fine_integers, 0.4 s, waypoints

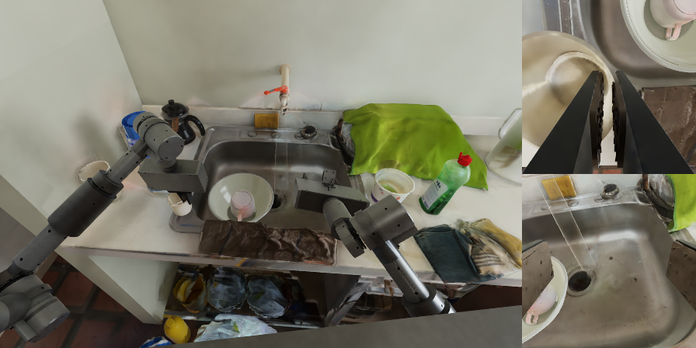R 522 -201 168, 86 -15 -49, -23 -96 -12, 75. L 569 170 85, 17 -4 -99, -18 -98 1, 5. Base. Head -6 45. Camera 84 -7 657, 70 -6 -71, -9 -100 -1
52207,-20121,16846,26654,-4160,15860,7464,56891,17011,8507,30974,-2736,2627,481,0,0,0,-1031,7859

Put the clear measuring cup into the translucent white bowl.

52213,-20143,16844,26663,-4182,15842,7522,61362,7985,6663,30985,-2652,2742,0,0,-1,-7,-1036,7847
